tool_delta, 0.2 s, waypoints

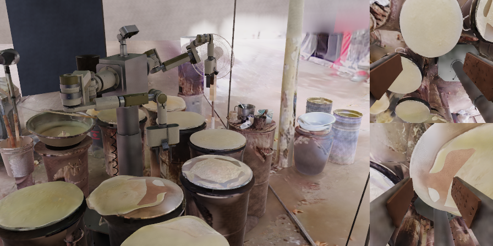R -98 684 1373, 2 100 0, -96 2 -29, 50. L 167 499 2125, 1 100 1, -33 1 -94, 84. Camera 916, 0 34 94, 100 0 0

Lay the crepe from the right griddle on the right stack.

R510519590498500545501 L500500500
